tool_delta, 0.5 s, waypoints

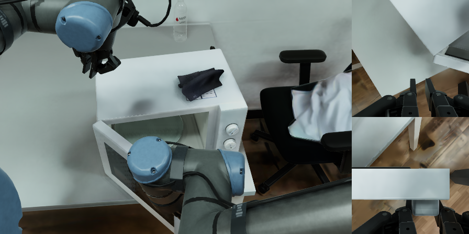R 5 752 393, 17 97 19, 75 0 -67, 28. L -204 513 636, -32 93 19, 80 38 -46, 14. Camera 961, 0 73 69, 100 0 0

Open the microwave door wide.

R493499498499500503478 L500500500500500500499
